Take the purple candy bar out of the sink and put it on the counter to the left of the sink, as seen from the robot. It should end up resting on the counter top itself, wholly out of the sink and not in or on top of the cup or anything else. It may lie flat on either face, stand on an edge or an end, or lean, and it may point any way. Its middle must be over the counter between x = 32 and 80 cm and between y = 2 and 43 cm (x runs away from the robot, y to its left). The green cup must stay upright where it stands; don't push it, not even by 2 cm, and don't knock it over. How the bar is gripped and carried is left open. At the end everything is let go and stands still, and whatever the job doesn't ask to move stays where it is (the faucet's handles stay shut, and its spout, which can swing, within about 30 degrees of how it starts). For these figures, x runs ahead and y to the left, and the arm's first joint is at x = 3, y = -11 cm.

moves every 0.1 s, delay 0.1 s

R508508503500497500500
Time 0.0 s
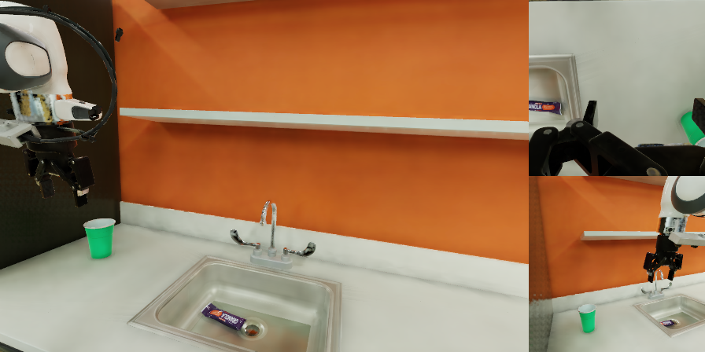C509 R396540382499598517405493530087e403453253

R517516507499495499500
R533530514499487499500
R547541519498481498500
R560552524497473497500
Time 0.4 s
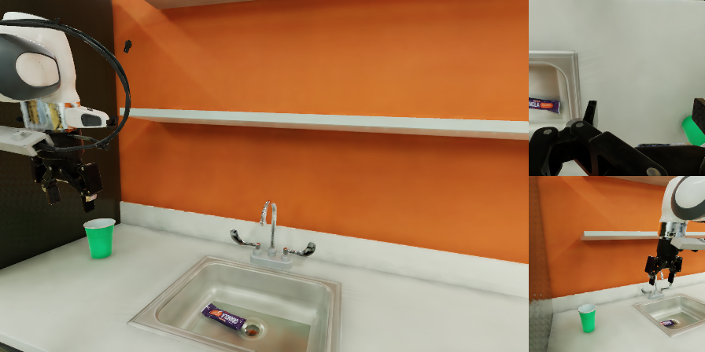C509 R401545384498598517403494523087e405450257

R566559527496468496500
R569562529495462496500
R570564530495459495500
R570563533494456495500
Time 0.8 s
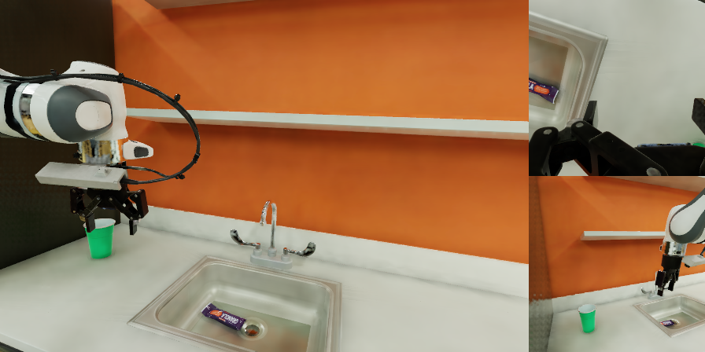C509 R419561389496599514400497491087e410443275

R571563535494455494500
R571563536494454494500
R570564537495455494500
R568566538495457495500
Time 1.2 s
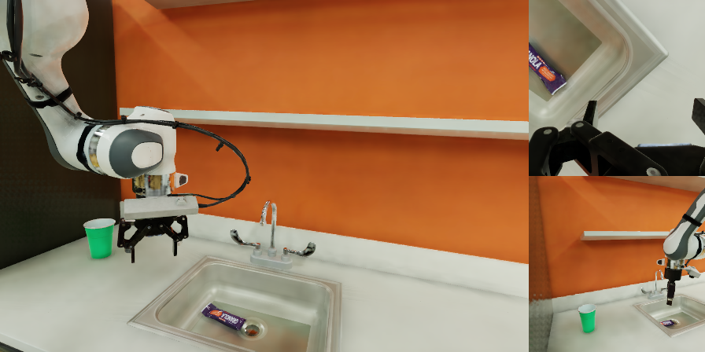C509 R439579395496600507414500449087e417441303

R567567539496459495500
R565569540496464496500
R563570539497469496500
R554568538498479498500
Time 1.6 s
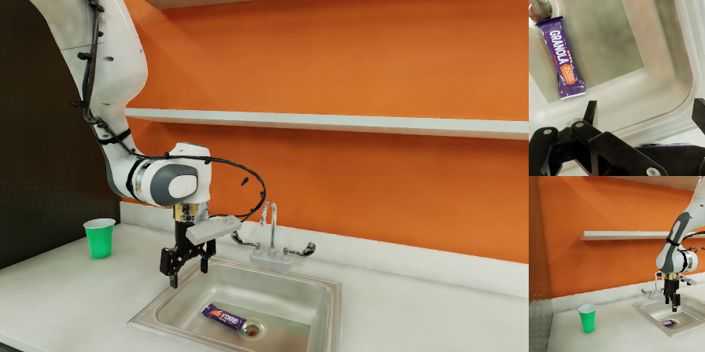C509 R458597403499600501441500419087e422448330

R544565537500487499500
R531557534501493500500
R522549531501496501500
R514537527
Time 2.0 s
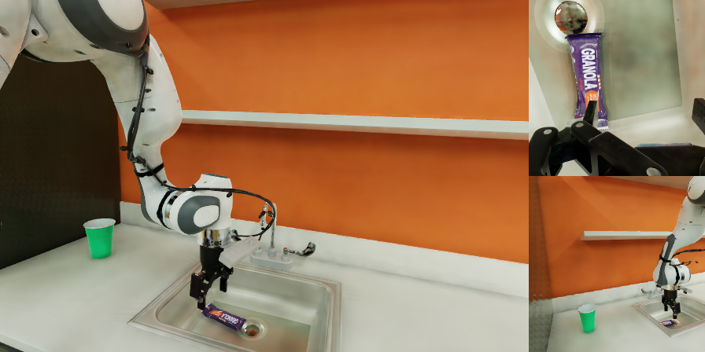C509 R470616410501600498452499412087e429461349

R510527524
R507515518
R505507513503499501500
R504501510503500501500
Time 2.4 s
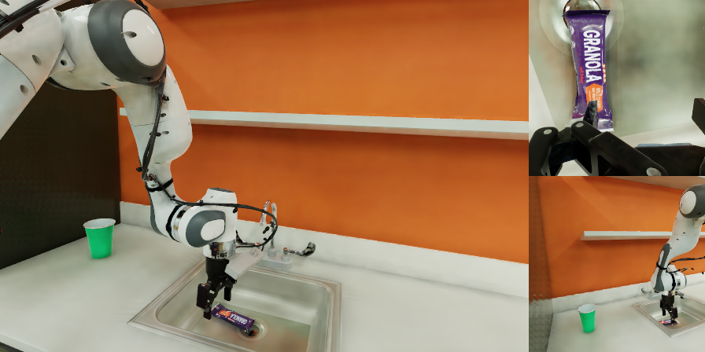C509 R472624414501600497453498412087e432469356

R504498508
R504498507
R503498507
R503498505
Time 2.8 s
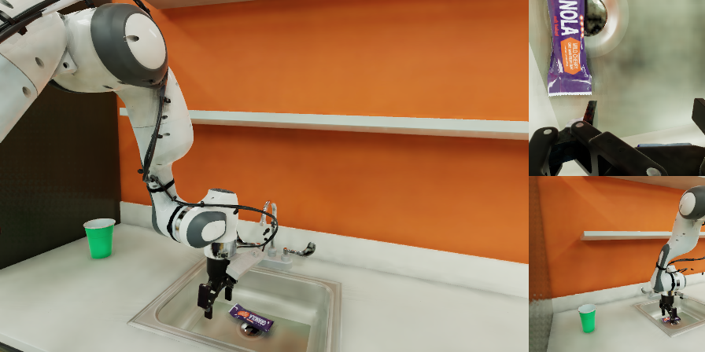C509 R473625415501600499453499412087e433470356

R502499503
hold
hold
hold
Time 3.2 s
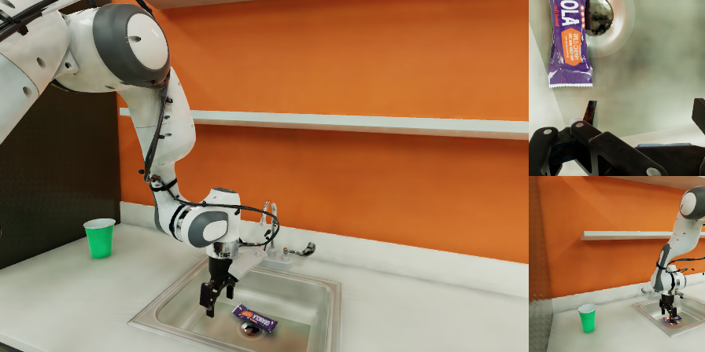C509 R474624416500600500453500412087e434470356

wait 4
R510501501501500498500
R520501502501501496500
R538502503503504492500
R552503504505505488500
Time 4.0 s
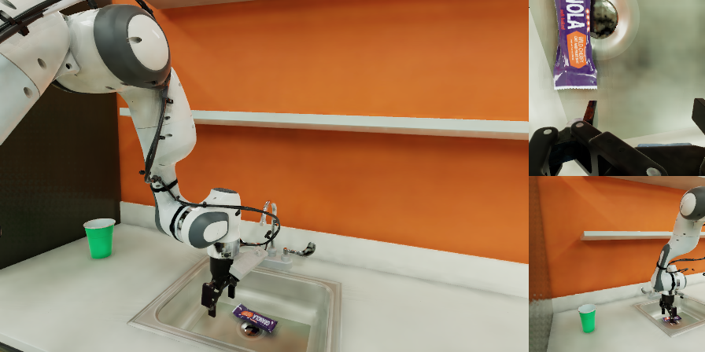C509 R476624417502600502453502412087e434471356

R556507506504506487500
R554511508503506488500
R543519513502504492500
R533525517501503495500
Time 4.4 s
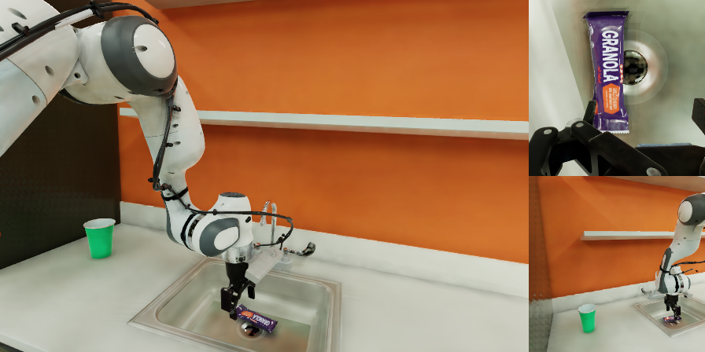C509 R492626418513599506449512415087e437475358

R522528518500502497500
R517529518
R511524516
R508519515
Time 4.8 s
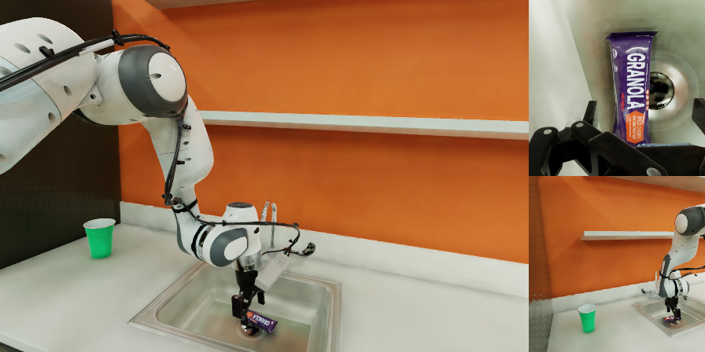C509 R499633421516599506449514415087e440483362

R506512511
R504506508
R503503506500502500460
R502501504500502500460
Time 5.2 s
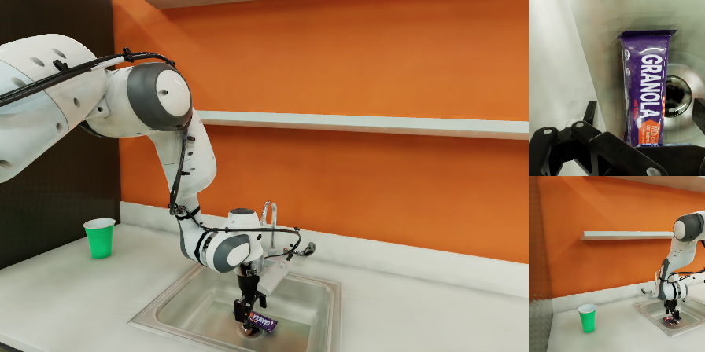C509 R500637423516598507449514415086e441487365

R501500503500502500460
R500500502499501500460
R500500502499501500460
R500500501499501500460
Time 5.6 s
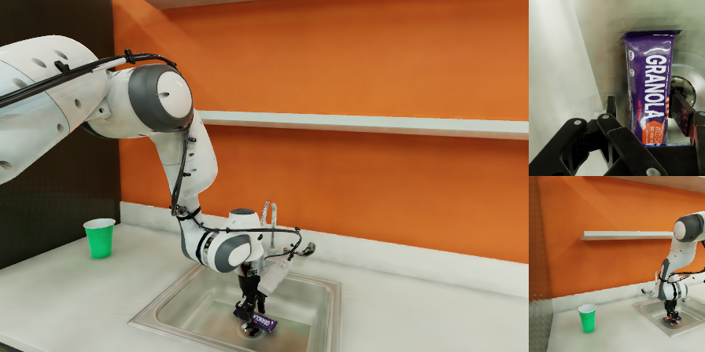C509 R501637424516598507449514415050e441488365

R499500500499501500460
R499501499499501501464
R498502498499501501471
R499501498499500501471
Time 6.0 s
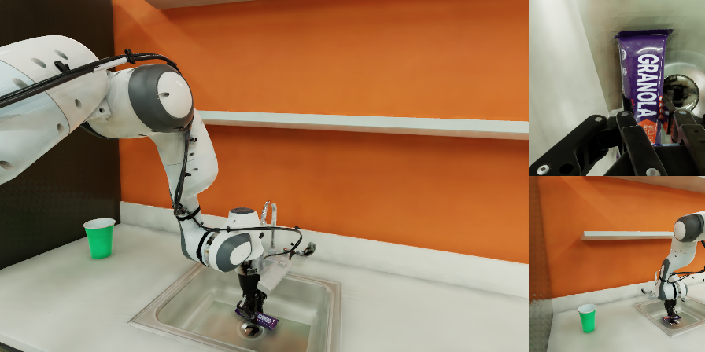C509 R501637425517598507448515416029e441488364

R499501498499500501471
R499502498
R499502498
R499502498
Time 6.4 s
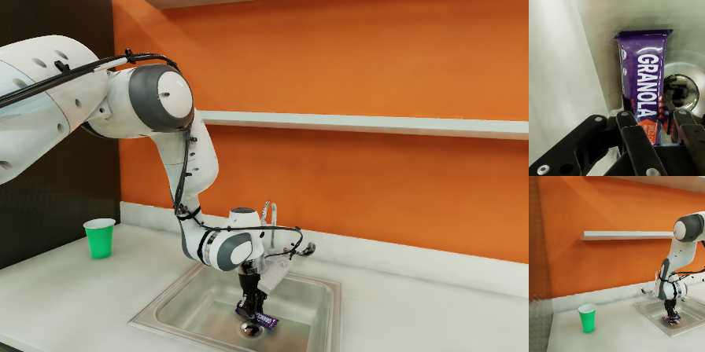C509 R501637425516598506448514416029e441487364

R499502498
R492482488
R486462478
R476444471
R469427468
R474436475
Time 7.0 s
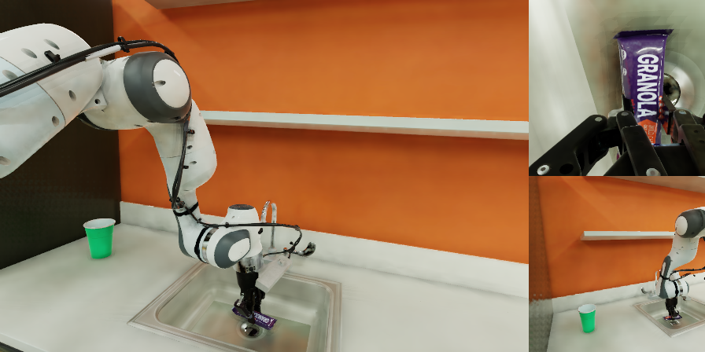C509 R498632421515599505448513415029e440482362

R465435475
R459436475
R450435476
R442433478
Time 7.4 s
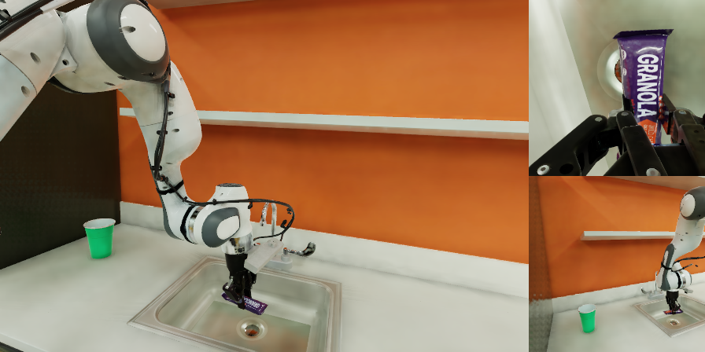C509 R490617416516599505449512415029e433468354

R455447482
R453448482
R453447481
R464457484
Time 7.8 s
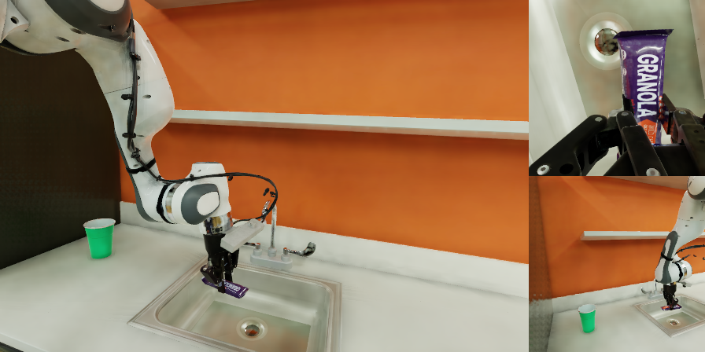C509 R476604413516599504449512415029e423457345

R474468488503501501490
R485479491503501501490
R494487493
R496490495
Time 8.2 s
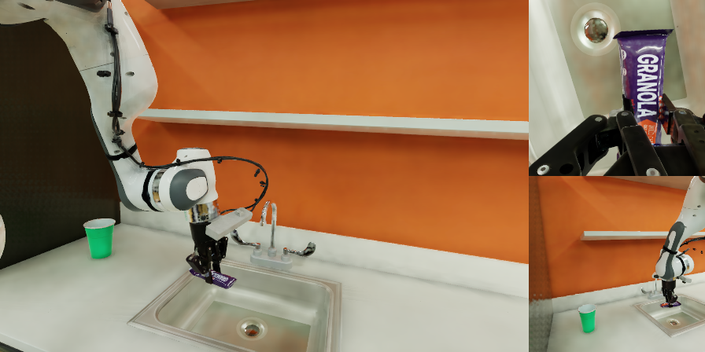C509 R470597411516599504449512415029e419451337

R496490498
R495491499
R496492500
R498495500
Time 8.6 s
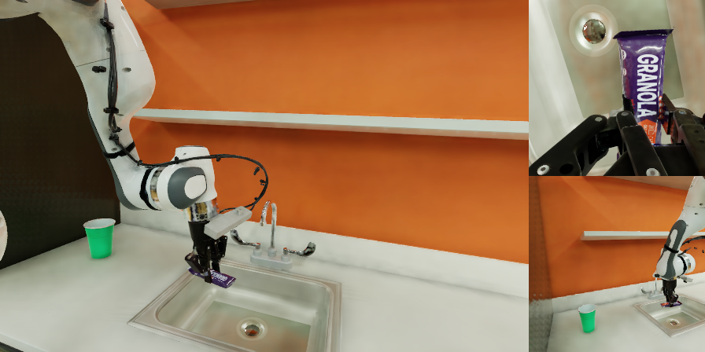C509 R469595410516599505448513415029e419450335

R500498501
hold
R502502501
R502502502
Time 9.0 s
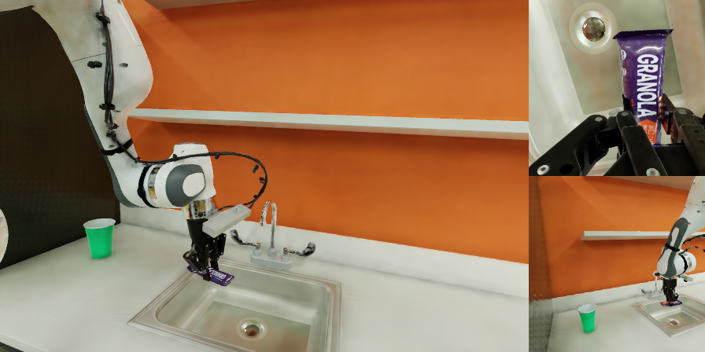C509 R468594409516599506448513416029e419449334

R502502502
R502502502
R502502502
R501502501
R501502501
R501502501
R490501503
R480500506
R459498511
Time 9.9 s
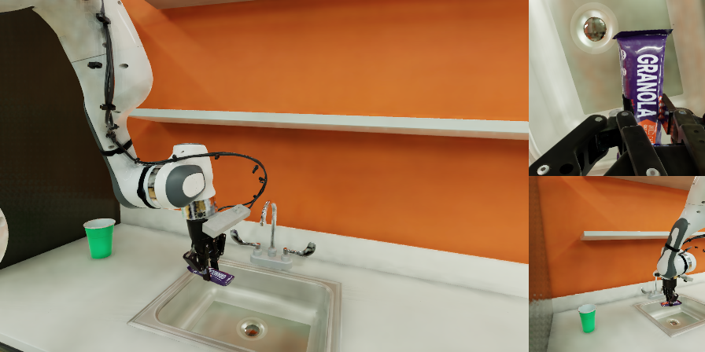C509 R468594410516598506448514416029e418449334

R443496514
R428494516
R420492517
R416491516
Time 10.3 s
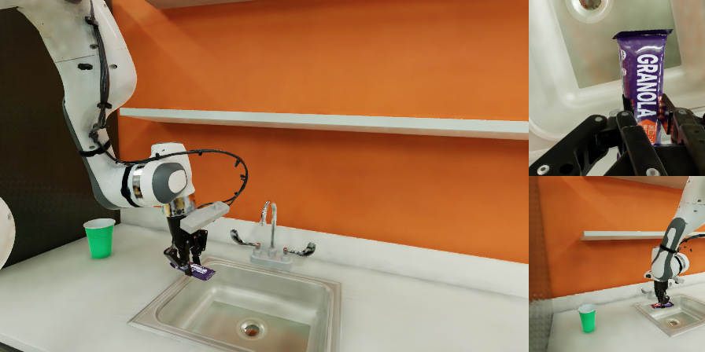C509 R452594416517598508449516415029e414449334

R416490515
R420491515
R423492516
R432501515
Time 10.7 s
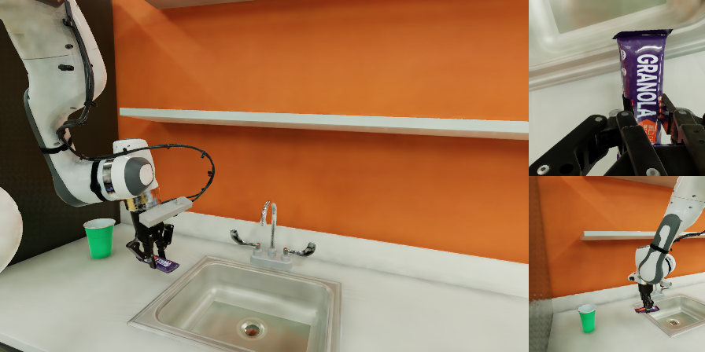C509 R425593422516598509449516415029e407449334

R439510515
R456524512497501499490
R468535510497502498490
R482539508497502499490
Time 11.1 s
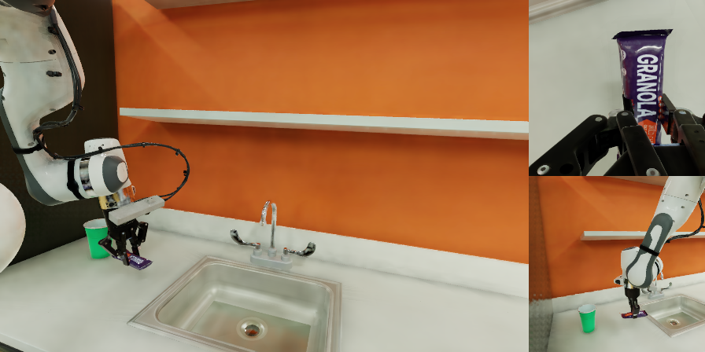C509 R406596426515598508449515415029e401451337

R490538508
R495532508
R497525507
R497515506
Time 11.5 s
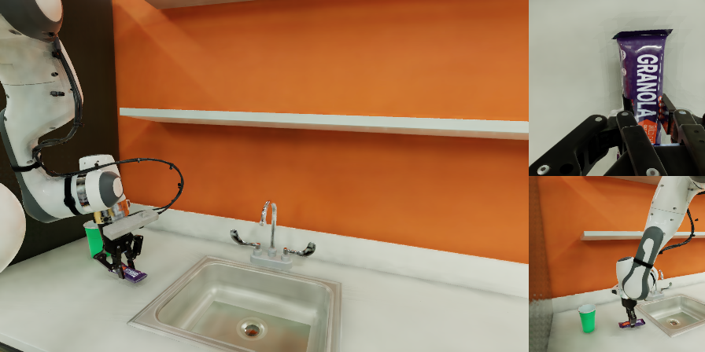C509 R404606426517598507450515415029e397457344

R497507506
R497502505
R497500505
R497500504
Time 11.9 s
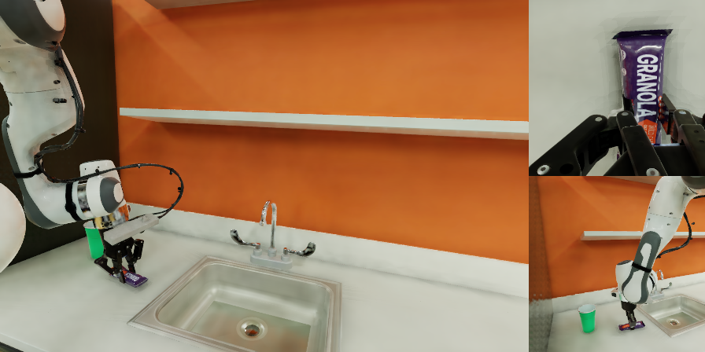C509 R404609427518598507450515415029e396459347

R497500503
R498500502
hold
hold
